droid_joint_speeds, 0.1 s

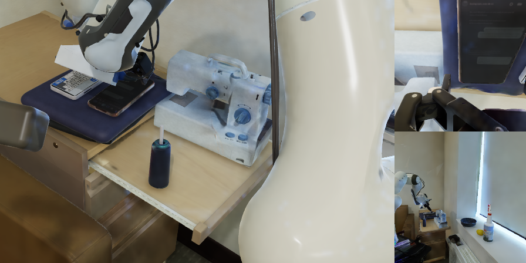R joints 16 44 6 -94 -55 143 97, 708 210 97, 41 -29 -87, 57 82 0, 85. Camera -292 226 735, 77 -15 -62, -10 -99 11

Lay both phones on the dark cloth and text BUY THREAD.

[-0.18, -0.48, 0.08, -0.67, -0.14, 0.32, -0.32, 0.00]
